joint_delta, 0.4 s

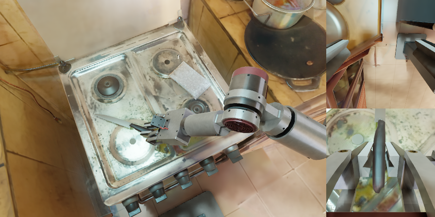R joints 152 -104 -111 -54 17 77 0, 463 60 36, 41 40 -82, 70 -71 0, 17. L joints 36 47 -64 -113 -79 129 -69, 317 465 129, -1 -1 -100, 3 -100 1, 83. Camera 272 96 680, 34 -16 -93, -43 -90 0

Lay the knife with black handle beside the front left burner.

R480471482468457515561483
